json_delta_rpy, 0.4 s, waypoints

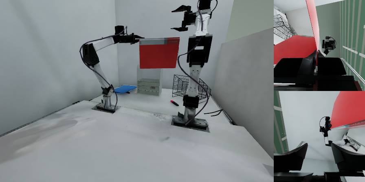R 190 -147 637, 41 91 8, 20 -1 -98, 89. L 247 89 545, 59 -80 7, -14 -2 99, 2. Camera -700 -224 399, 89 34 -29, 36 -93 0

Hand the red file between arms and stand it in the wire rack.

{"right": {"grip": 1.00}, "left": {"position": {"x": 3.3, "y": 3.1, "z": 30.6}, "rotation": {"roll": -3.0, "pitch": -6.9, "yaw": 1.7}, "grip": 0.00}}
